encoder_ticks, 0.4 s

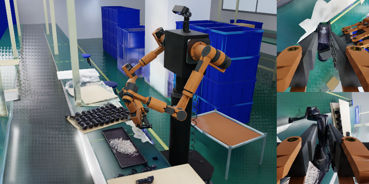R joints 148 -91 -163 -65 99 44 -129, 351 214 119, -8 87 -48, 23 49 84, 16. L joints -120 -85 107 -87 -60 122 -18, 402 224 139, -42 -51 -75, -24 -73 64, 18. Camera 940 1679 915, -32 -88 -34, -94 34 0
3727,1016,191,1308,3178,2543,581,16,679,1079,3262,1059,1362,3439,1848,18

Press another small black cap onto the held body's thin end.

3729,1015,193,1308,3178,2543,578,0,684,1076,3264,1057,1369,3434,1851,0
